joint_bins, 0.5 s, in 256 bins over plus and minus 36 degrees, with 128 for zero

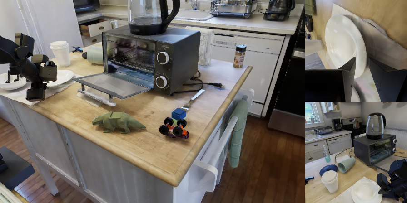R joints 34 98 46 3 0 89, 337 233 30, 53 37 -76, -62 -44 -64, 24. Camera -68 -550 405, 71 46 -53, 52 -85 -4

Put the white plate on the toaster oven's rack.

128 134 130 132 129 129 0
